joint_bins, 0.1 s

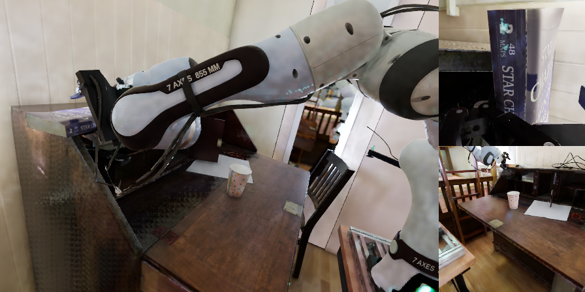R joints 39 44 -24 -85 40 191 72, 866 226 272, 89 8 -44, 44 4 90, 88. Camera 353 587 434, 32 -89 -33, -91 -39 16

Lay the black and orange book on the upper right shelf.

129 127 126 128 128 126 128 255
